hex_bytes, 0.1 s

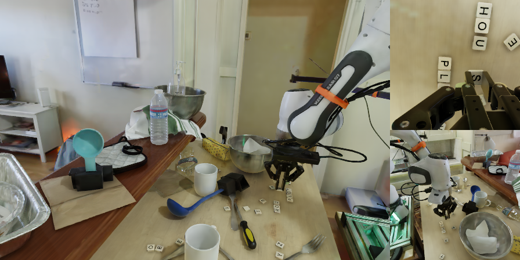R 320 478 745, -1 100 0, -98 -1 20, 17. Camera 527, 1 35 94, 100 -4 0

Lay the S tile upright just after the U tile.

7FA7FD850800800800EC1
